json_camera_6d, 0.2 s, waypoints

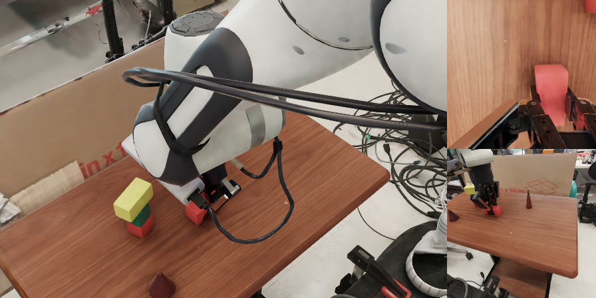R -29 87 904, 0 69 72, -69 -52 50, 29. Camera 730, 0 -70 -72
{"arm": {"position": [-0.029, 0.087, 0.904], "rotation": [-0.722, 0.498, -0.480, -0.692, -0.519, 0.502], "gripper": 0.029}}

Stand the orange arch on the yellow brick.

{"arm": {"position": [-0.028, 0.081, 0.895], "rotation": [-0.709, 0.508, -0.489, -0.705, -0.510, 0.493], "gripper": 0.000}}
